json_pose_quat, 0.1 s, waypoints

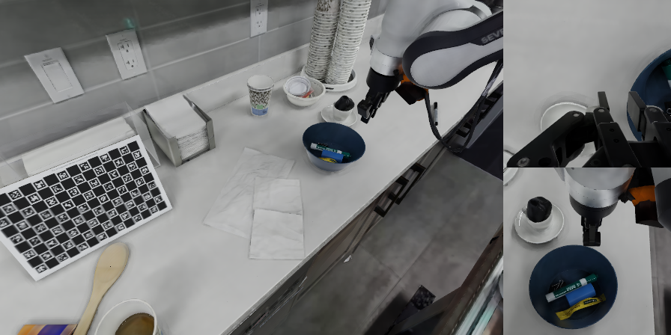R 526 -39 123, 6 -18 -98, -6 98 -19, 26. Camera 261 606 576, 52 -43 -74, -63 -78 1
{"arm": {"position": [0.526, -0.039, 0.123], "rotation": [0.029, -0.033, 0.995, -0.094], "gripper": 0.026}}

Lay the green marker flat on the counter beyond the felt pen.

{"arm": {"position": [0.550, 0.014, 0.123], "rotation": [0.034, -0.127, 0.984, -0.119]}}
